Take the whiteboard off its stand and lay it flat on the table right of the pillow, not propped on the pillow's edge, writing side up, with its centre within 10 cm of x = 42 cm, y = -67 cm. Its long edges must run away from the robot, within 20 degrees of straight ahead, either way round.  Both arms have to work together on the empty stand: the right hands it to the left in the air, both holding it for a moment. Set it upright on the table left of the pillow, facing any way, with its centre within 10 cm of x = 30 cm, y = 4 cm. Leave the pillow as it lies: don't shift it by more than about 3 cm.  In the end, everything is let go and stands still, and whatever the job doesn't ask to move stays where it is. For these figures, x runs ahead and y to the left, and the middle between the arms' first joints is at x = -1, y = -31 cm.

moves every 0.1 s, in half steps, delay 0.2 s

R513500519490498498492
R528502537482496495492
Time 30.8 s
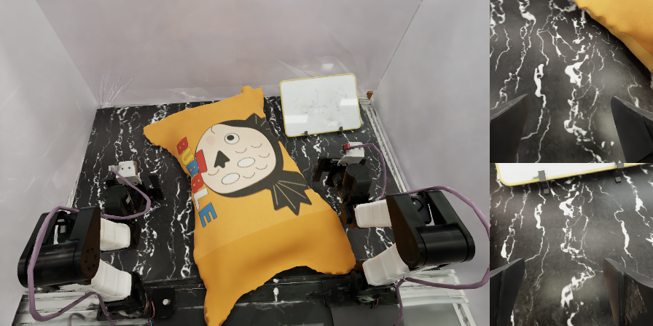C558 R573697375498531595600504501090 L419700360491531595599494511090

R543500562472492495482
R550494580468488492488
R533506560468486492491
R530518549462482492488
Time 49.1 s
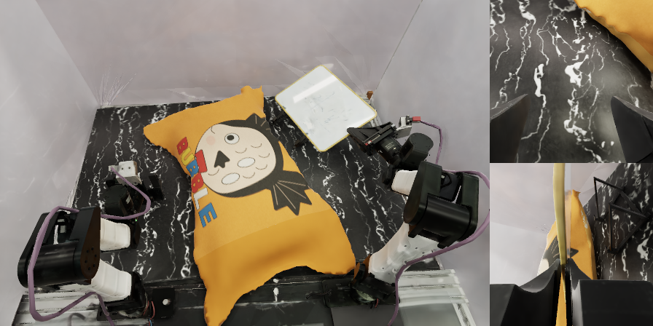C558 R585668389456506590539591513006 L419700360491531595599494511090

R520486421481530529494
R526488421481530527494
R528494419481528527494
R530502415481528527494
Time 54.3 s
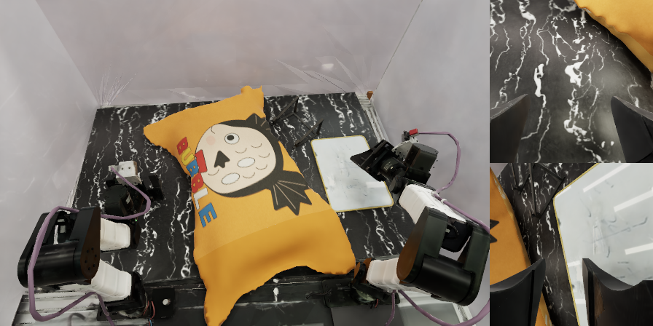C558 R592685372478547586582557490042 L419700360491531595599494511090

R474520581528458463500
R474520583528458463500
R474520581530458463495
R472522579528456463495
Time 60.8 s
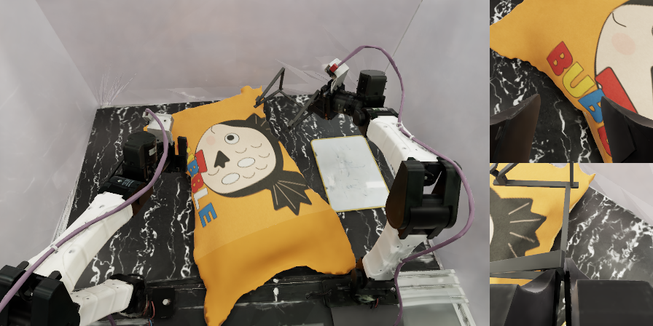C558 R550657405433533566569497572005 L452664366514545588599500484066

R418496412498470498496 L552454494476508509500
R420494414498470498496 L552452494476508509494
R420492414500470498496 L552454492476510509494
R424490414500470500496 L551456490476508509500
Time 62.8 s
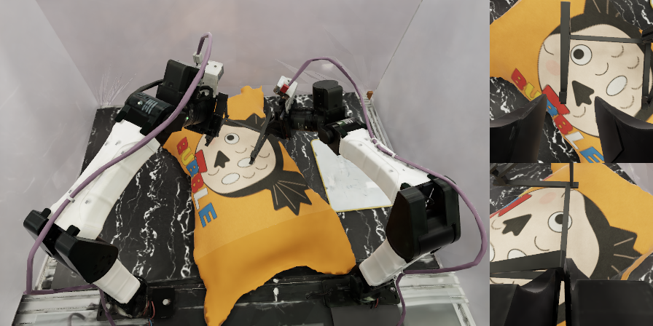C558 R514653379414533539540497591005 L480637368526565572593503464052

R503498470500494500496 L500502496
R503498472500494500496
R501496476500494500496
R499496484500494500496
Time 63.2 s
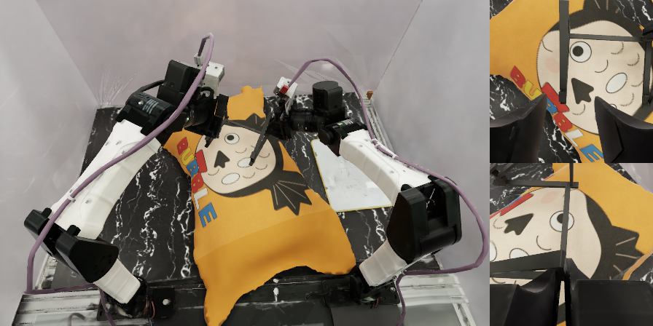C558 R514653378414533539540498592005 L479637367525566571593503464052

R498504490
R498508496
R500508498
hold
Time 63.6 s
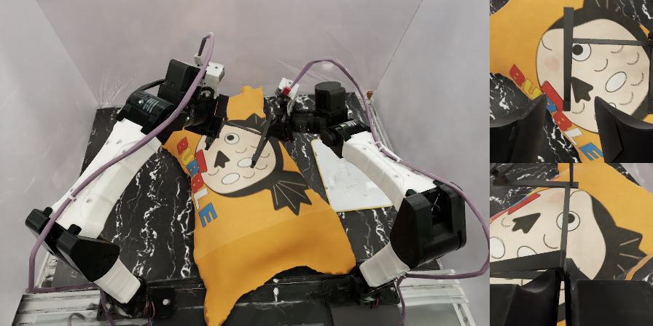C558 R514652376413533537538497592005 L480637367525567570593503464052

hold
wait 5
L507508518500502498493
L512518535500504498493
L516528549500506498489
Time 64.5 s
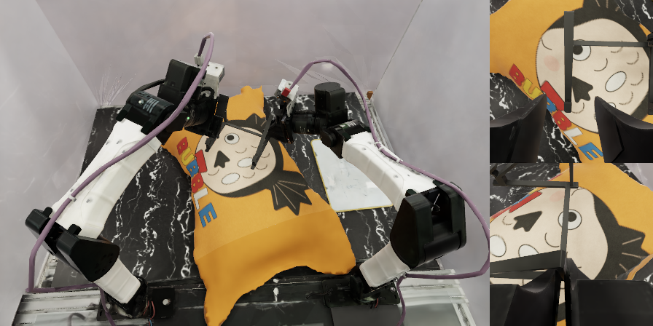C558 R514652375413533536537497593005 L480637367525567570593502464051

L518530551502508500493
L514520549504508498495
L506504538508506498500
L506496534508506496491
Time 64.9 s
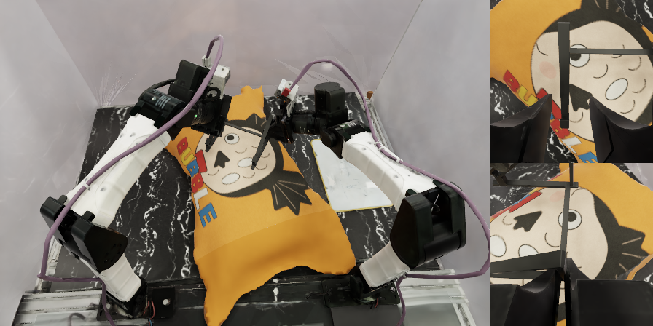C558 R514652375413533536537497593005 L482643372525569567593502463040

L505496530508506498491
L505498528508506498493
L503504528506504500500
L501504524506504500500
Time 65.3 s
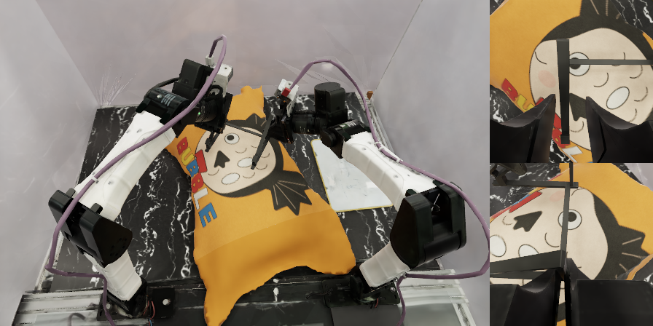C558 R514652375413533536537497593005 L484645375527568568592501462031

L501504524504504500495
L501506524504504500495
L499502522504504498500
L497498518506504498473
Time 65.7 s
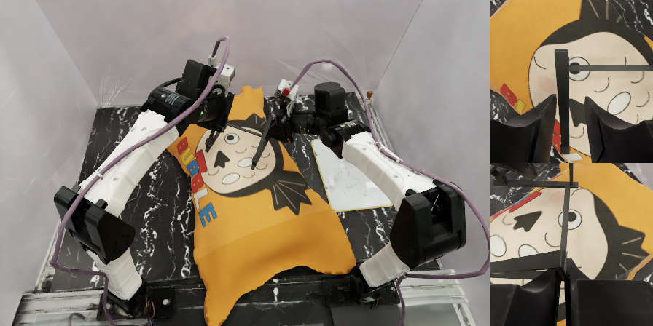C558 R514652375413533536537497593005 L485646377527568568592502462028

L495494514506504498473
L498494510506504498483
L504494508506504498491
L506494506506504498491
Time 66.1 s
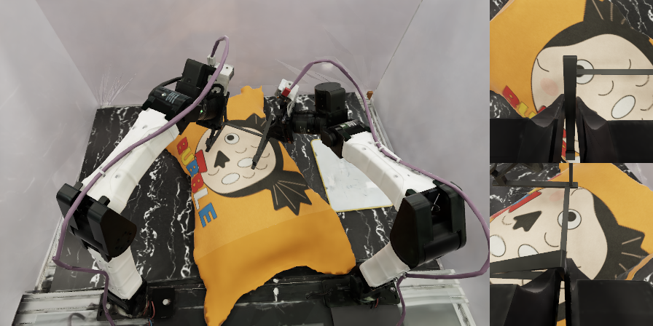C558 R514652375413533536538497593005 L484647379526569568592502462010

L506494506504504498491
L504494506504504498491
L506494506
L506496504
L504496502
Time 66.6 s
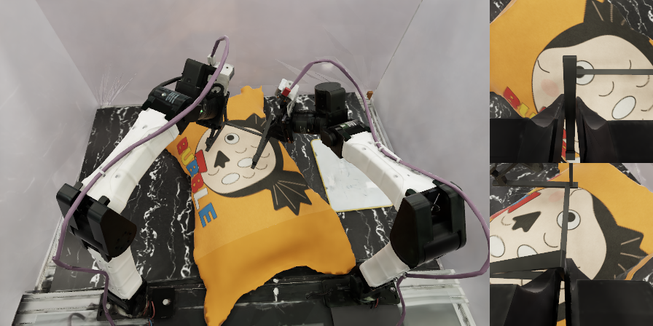C558 R514652376413533537538497593005 L484647379527568568592503461010

R498504498 L504498502
R498502496 L504498500
R498502496 L504498500
L504496500
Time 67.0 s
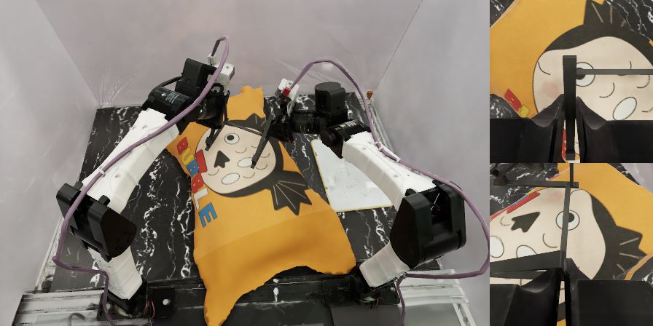C558 R514652376413533537538497592005 L484647380527567569592503461010

L504496498
L504496498
L504496500
L502496500
hold
hold
L502498498
L502498500
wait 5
R500502498500500500522
R500502498500498500522
R516496493500500500524
R536484496504502500507 L490504498498496504491
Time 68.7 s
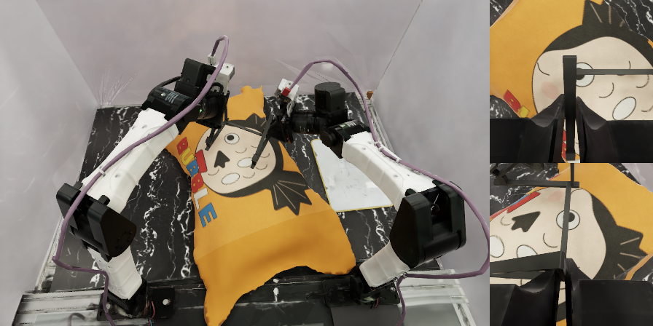C558 R514653375413534536537498593015 L485646380529567569591502459010

R557476489504504500512 L458506490498490504491
R573470483504506498509 L431506483498486504491
R573472487506508498506 L427506481498486506491
R568472491506510494510 L405500475500482506491
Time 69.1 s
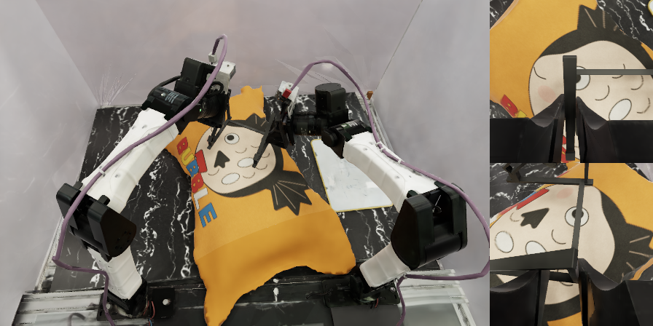C558 R515652372412534533535500594034 L485646380531566568591500458010

R564476491506512492510 L401492473502482504491
R570478493504516490508 L393502467498482506491
R560474499506514492500 L413506472498486506491
R566466503506518490510 L413506474498488506491
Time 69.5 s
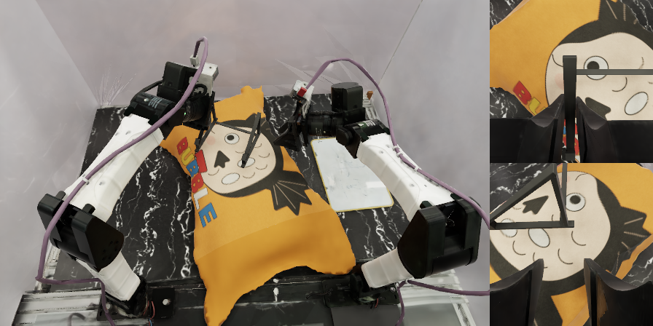C558 R524651370414537535538502592046 L474646378526565571594500466010

R568462505507522486510 L413514470496490508491
R578454508507526484508 L400518465494488508491
R570454511511526484500 L413514472496490510491
R572456511511526482510 L415512468496490508491
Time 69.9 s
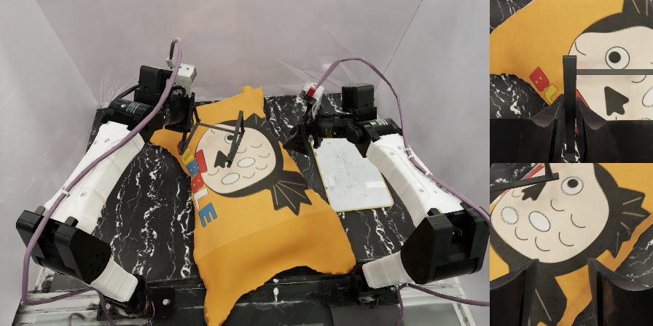C558 R531650367417542537543506590056 L462645376522565573596499473010

R572462509509528482510 L418514466496492508491
R580464512507530480507 L404520463494490508491
R571464513511526482500 L415518468494490510491
R561466513513522485500 L419516468496492510491
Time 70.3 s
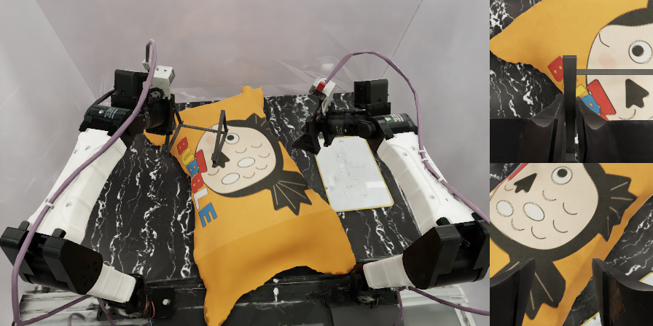C558 R538647366423547542551505586066 L450645374517565575598498479010

R551468512513518487500 L422520464494494510491
R551470512513518487500 L408526460492492508491
R545468516515516489500 L418522466492492508491
R539468518517514489500 L424528462492492508491
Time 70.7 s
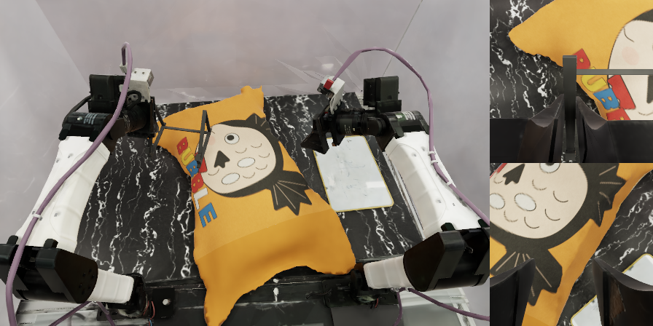C558 R543646366428552546556505582066 L438645371512564576599499486010

R531470518516512491500 L430540459490494508491
R529468519516510491500 L418550452490492508491
R527468519518510493500 L432540461492494508491
R527468521518510493500 L438544463494496508491
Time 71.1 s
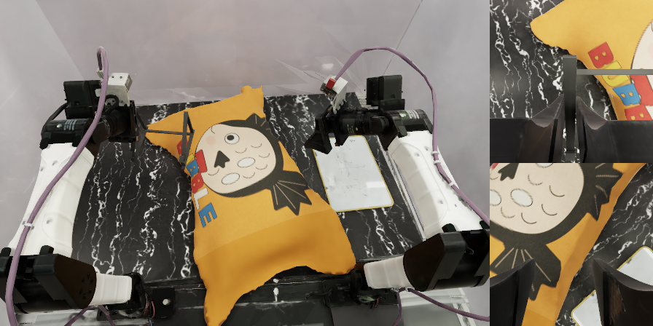C558 R545646365430554547558505581066 L427646368507564576600499492010

R523474519516510495500 L444550463496498506491
R515478517514506497500 L434566457494496506491
R507484512510502498500 L442556461494496506491
R502492508506500498500 L444552463494496506491
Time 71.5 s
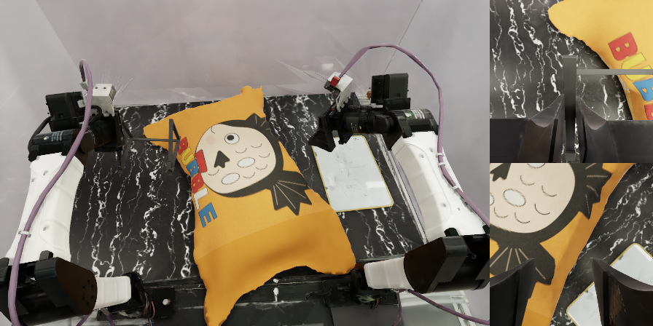C558 R548643366433554551561500579066 L417651364503565576600499497010

R500498506 L446552465496498506491
L434564457496496504491
L446556461494496506491
L454562466494498506491
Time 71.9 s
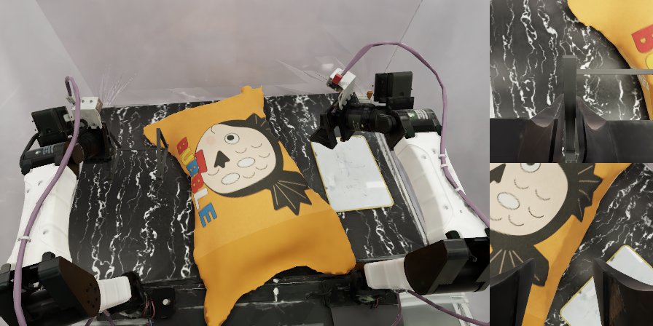C558 R549641368434552554562496578066 L407658360499565576600499502010

R498504500 L459566470496500506491
L456578466496498504491
L460594466494498504491
L473596475496500504491
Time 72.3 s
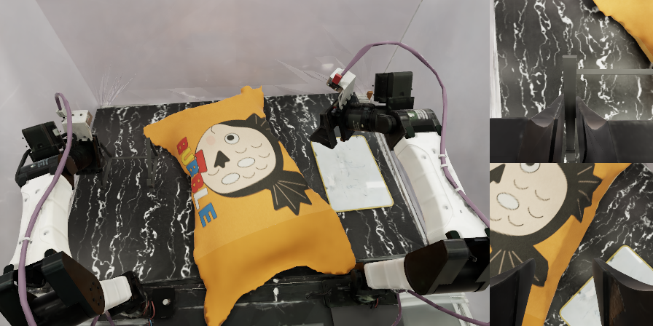C558 R549641368434552554562496578066 L399666357495565576600500507010

L485602483496504504491
L491576488496504504491
L488580491496504504491
L490588494496504504491
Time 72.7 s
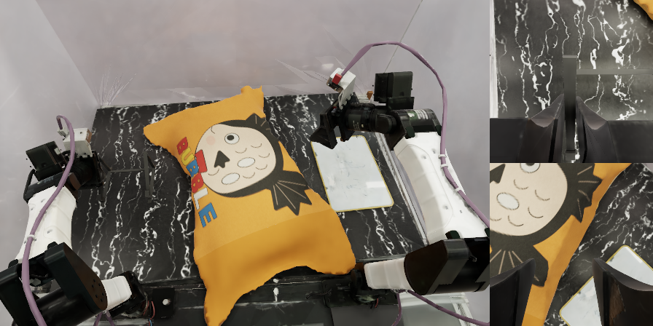C558 R549641368434552554562496578066 L395678354494566575600499509010

L492596490494504502491
L497598484492502502491
L495582486494502502491
L497566488
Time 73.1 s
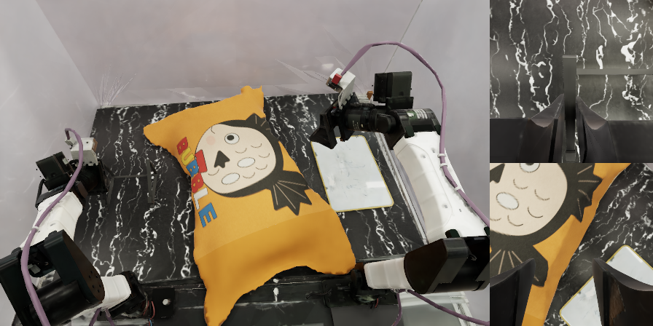C558 R549642368434552554562496578066 L394689354494565576600500508010

L497560488494502504491
L499550486494502502491
L499544482492502502491
L501538480492502502491
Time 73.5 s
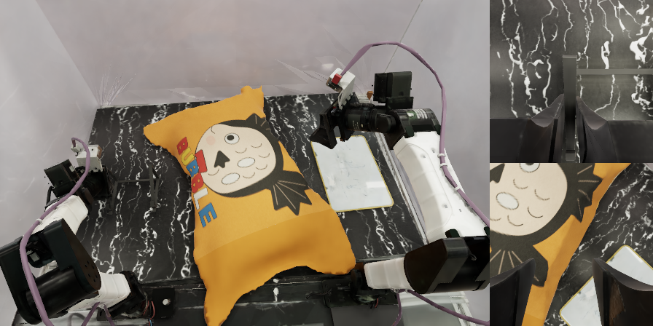C558 R549642368434552554562496578066 L394695355494564577600500508010

L503536478490502500491
L503538476488502499525
L505538474486502499525
L505538474486502499522
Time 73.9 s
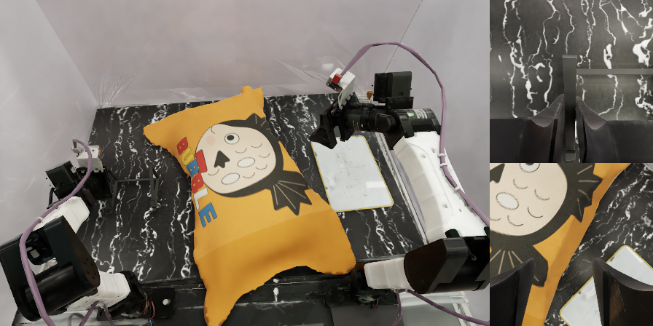C558 R549642368434552554562496578066 L393696356493562578600501508010

L505538472486502497500
L506516464486502497506
L506486458488500497506
L506448454492500498511
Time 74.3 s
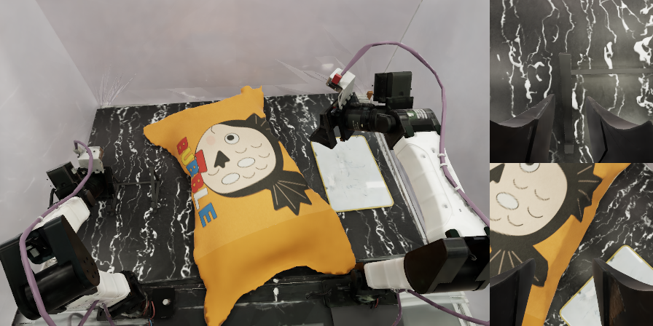C558 R549642368434552554562496578066 L393698355493563577600502507034

L508422458496502500508
L506420466500502500506
L505428474498502500508
L507446474496502498507
